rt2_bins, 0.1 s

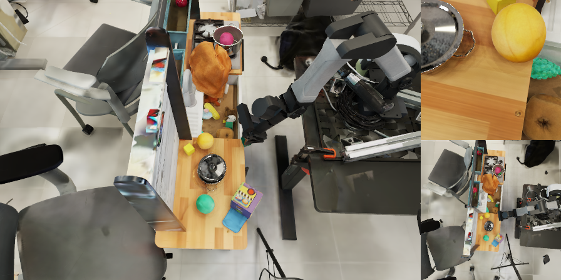R 442 136 152, 64 17 -75, 27 -96 1, 25. Camera 541 588 1033, 3 -45 -89, -100 -7 0

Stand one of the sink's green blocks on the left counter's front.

0 128 131 119 127 127 130 207
